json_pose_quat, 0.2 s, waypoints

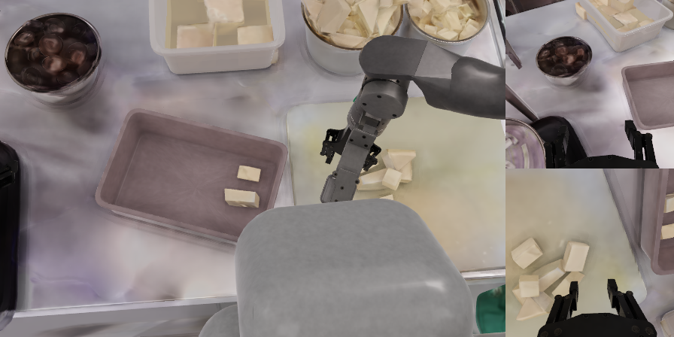R 384 -92 106, 2 10 -99, 38 92 10, 37. L 360 439 233, 76 -31 -57, -37 -93 1, 72. Camera -32 81 1051, 40 -2 -92, -6 -100 0
{"right": {"position": [0.384, -0.092, 0.106], "rotation": [0.001, -0.194, -0.980, -0.052], "gripper": 0.037}, "left": {"position": [0.360, 0.439, 0.233], "rotation": [0.094, 0.872, -0.165, 0.452], "gripper": 0.072}}

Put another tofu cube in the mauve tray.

{"right": {"position": [0.380, -0.121, 0.105], "rotation": [0.028, -0.203, -0.976, -0.076]}}
